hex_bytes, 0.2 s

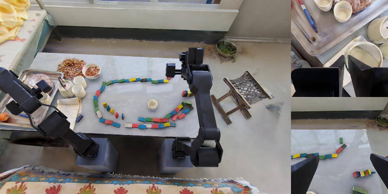R 196 572 495, 1 65 76, 100 0 -2, 86. L -527 681 360, -14 97 18, 65 -4 76, 4. Camera 845, 2 87 50, 100 -2 0

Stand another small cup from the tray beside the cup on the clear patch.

8008008008008008000007F8A2D85F79C7EF9A9FFF
